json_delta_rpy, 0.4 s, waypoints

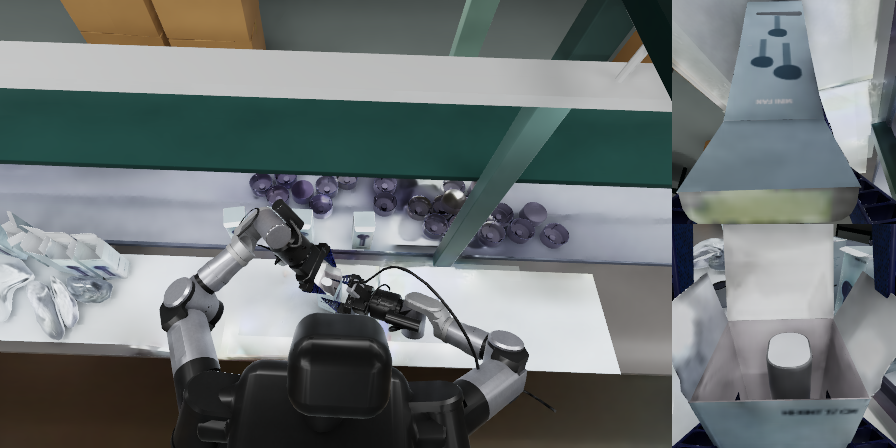R 371 10 127, 33 91 -25, 94 -34 0, 68. L 374 9 204, -17 -50 -85, 94 -34 1, 85. Camera -16 -16 1304, 47 1 -89, 4 -100 1

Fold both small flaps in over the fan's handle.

{"right": {"position": {"x": 0.2, "y": 0.1, "z": 0.1}, "grip": 0.62}, "left": {"position": {"x": -3.2, "y": 1.7, "z": 0.0}, "rotation": {"roll": 0.1, "pitch": 0.1, "yaw": 0.3}, "grip": 0.43}}
